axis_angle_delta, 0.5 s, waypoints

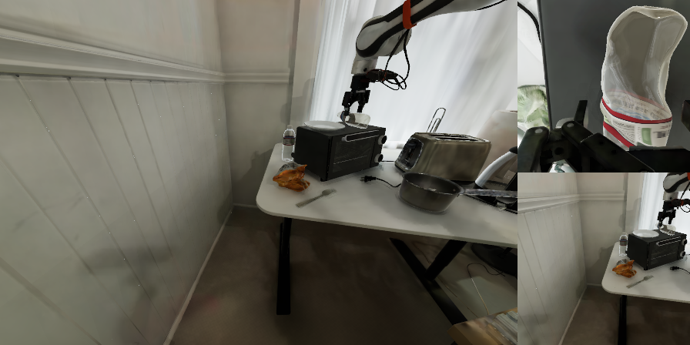R 749 73 254, 3 -4 -100, -28 96 -5, 88. Camera 16 665 372, 87 -16 -46, -18 -98 0

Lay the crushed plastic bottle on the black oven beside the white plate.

position: -0.8 0.4 7.8; rotation: -0.45 0.88 -0.12 0.8; gripper: 8.8
